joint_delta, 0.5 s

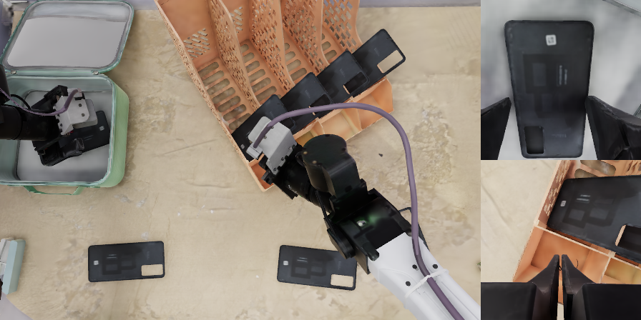R joints 30 101 64 -6 -17 -17, 374 -41 95, 45 60 -66, 80 -60 1, 2. L joints 14 131 105 -60 25 83, 447 376 28, 15 -40 -91, -94 -33 -1, 76. Camera 299 1 713, 13 2 -99, -1 -100 -2

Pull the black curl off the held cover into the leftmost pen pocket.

R500500500500500500498 L499501506495497497484
